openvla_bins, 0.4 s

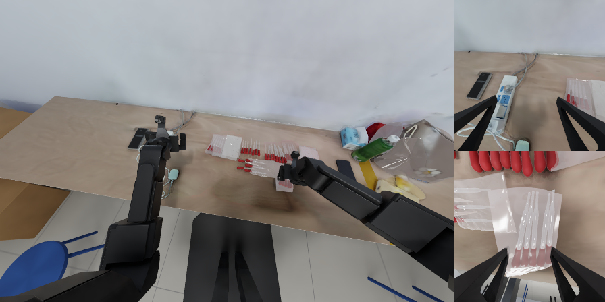R 276 136 601, -14 48 87, 97 24 2, 67. L -243 -67 555, -8 -46 88, 99 4 12, 99. Base. Camera 643, -1 -50 -87

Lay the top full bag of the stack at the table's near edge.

128 124 126 132 130 128 156 128 128 128 128 128 128 252 128 128 128
